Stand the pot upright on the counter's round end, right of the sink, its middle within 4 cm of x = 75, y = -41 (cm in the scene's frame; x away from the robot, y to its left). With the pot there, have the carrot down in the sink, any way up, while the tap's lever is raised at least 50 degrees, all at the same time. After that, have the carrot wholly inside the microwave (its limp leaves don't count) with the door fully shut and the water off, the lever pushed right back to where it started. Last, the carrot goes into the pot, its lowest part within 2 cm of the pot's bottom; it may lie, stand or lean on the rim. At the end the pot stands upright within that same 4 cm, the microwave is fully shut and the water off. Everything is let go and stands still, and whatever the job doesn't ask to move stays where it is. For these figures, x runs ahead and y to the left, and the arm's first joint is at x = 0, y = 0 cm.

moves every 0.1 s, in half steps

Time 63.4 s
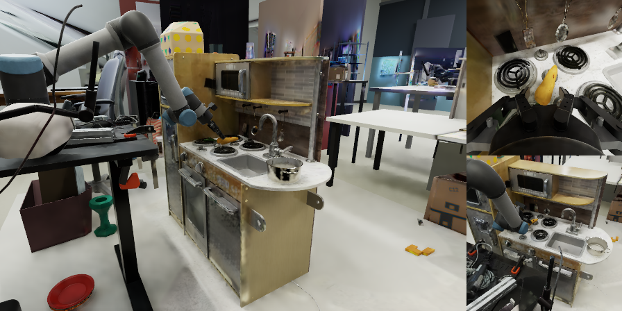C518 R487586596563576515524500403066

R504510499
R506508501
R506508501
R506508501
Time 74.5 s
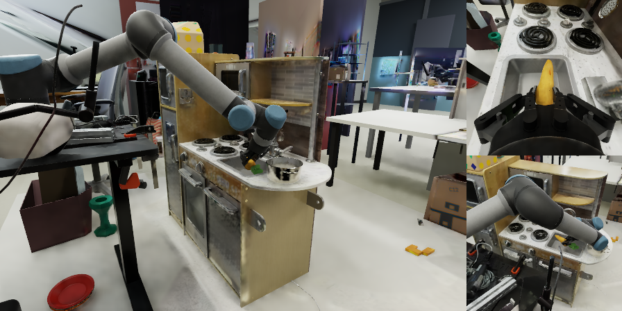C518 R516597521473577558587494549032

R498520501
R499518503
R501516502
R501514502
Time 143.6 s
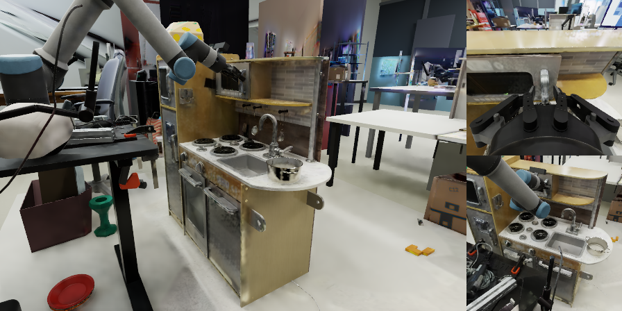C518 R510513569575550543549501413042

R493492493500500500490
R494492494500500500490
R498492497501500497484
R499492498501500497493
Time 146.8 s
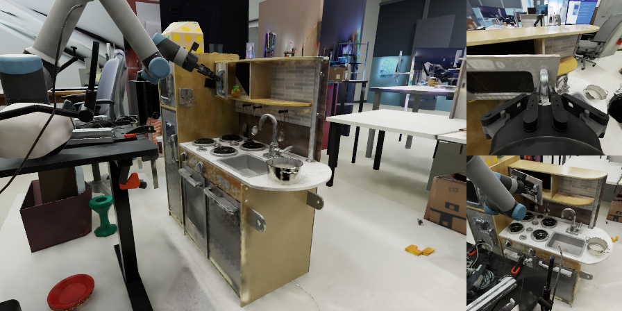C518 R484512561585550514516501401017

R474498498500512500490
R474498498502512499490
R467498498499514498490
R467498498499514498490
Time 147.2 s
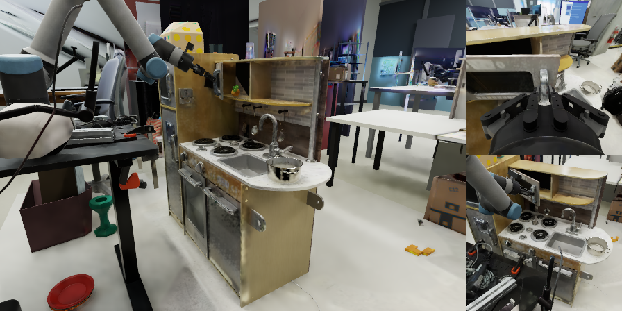C518 R479512561586550508509500400017

R466498499500516500490
R474498498500512500490
R476498499500512500490
R474498501500512500490
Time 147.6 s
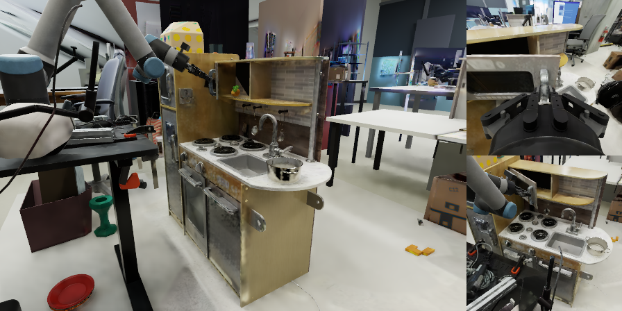C518 R474512561586550501502500400017

R467498501500514500490
R465498502500514500490
R465498502500514500490
R474498501500512500490
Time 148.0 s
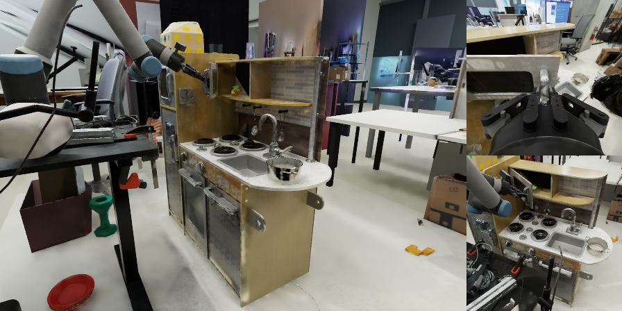C518 R468512562586551494493500400017

R475498502500512500490
R473498503499512498490
R469498504499516498490
R469498504499514498490
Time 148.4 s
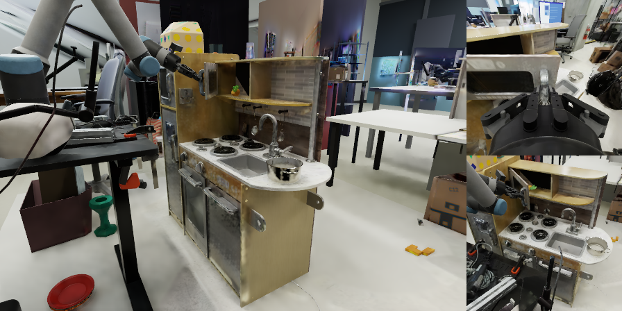C518 R463512563586550488486500401017

R473498503500514500490
R472498504500512500490
R472498504500514500490
R470498506500514500490
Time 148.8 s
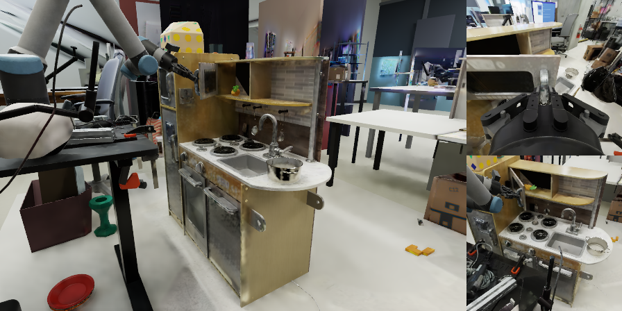C518 R458512564584551482478500402017

R482498502499510498529
R492498498499504498529
R501498497499502498529
R501500497500502500520
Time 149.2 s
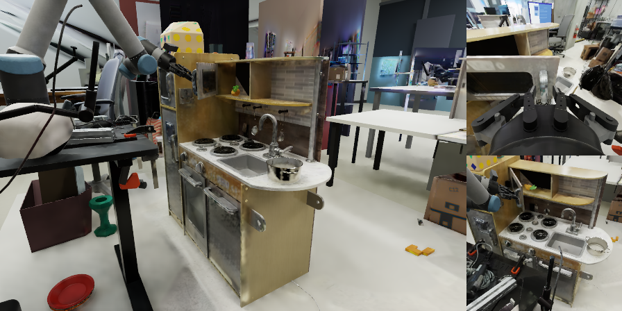C518 R457512564584550479476501403039

R499502498500502500508
hold
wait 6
R469480501500492500500
R441456501500484500500
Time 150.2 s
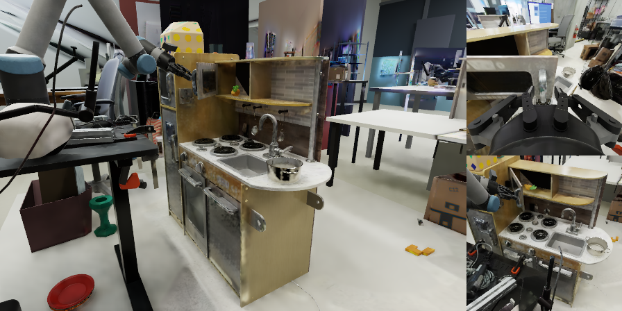C518 R454510564584550481477500403046

R448448487500470500500
R477458472502462499500
R498466461501456497506
R498466461501456497506
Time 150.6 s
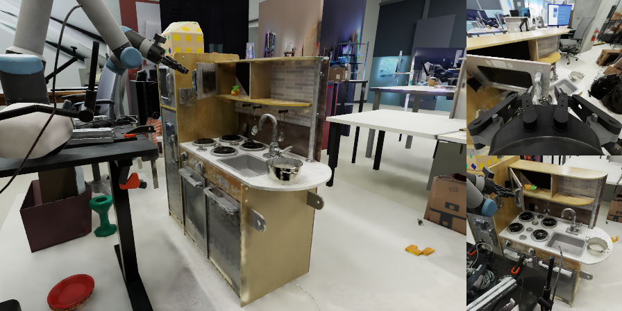C518 R449503559587550501501501400049

R498466458501456497508
R498466458501456497500
R498464458501456497500
R498464458501456497500
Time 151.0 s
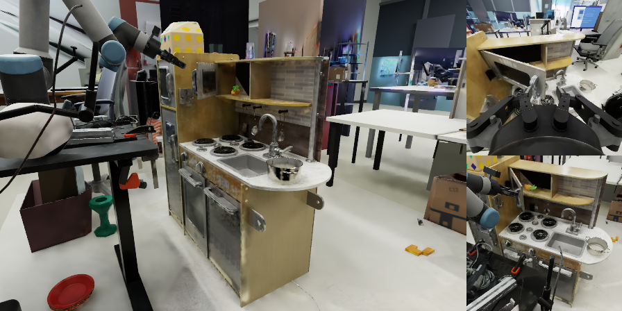C518 R448498552583549525529501404055

R497466459501456497505
R496466457501456497505
R496466457501456497507
R497466456501456497500
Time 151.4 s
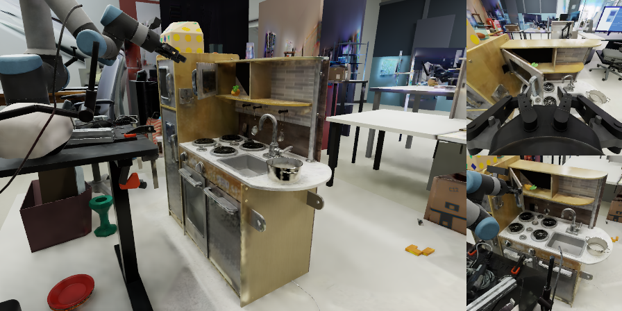C518 R448492544573548548554501416061

R496466457501456497505
R496466457501456497500
R496466457501456497500
R497466456501456497500
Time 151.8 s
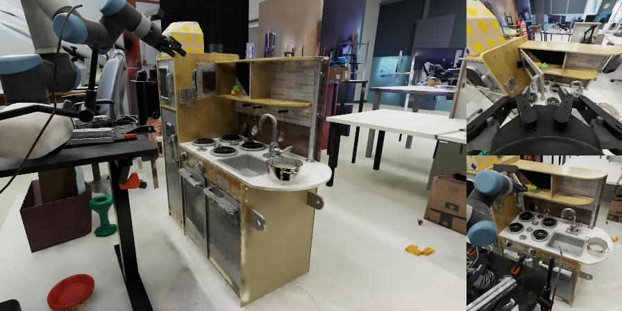C518 R447488537557548567576501434064

R498474472501472497500
R498484487499488496500
R502494499
R502496499
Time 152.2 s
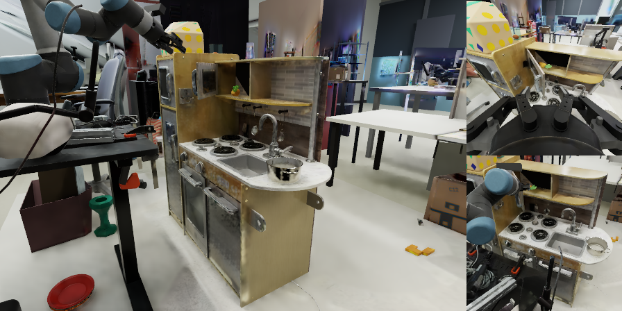C518 R446485534552547572581500441064

R502496499
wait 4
R507496503
R523490509502498499500
R548486518503494498500
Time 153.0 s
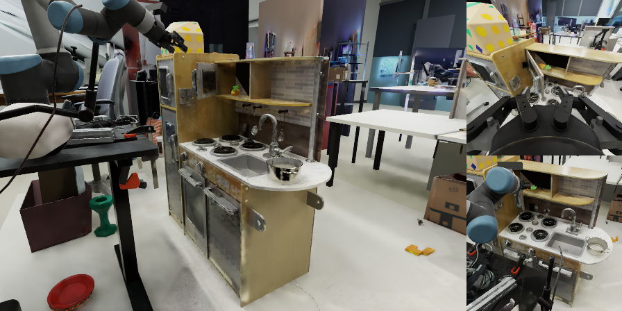C518 R448484535552547572581500441064

R575484529505488497500
R598488543508484497500
R615496560508480497500
R626510577509478496500
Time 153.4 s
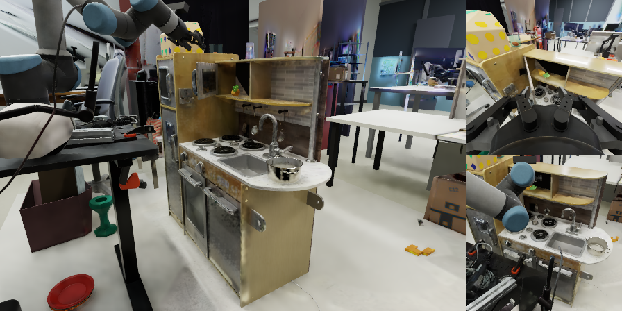C518 R467482543545542579587500451064

R630530594509476496500
R626552610509476496500
R616574624509476496500
R602594634511474498500
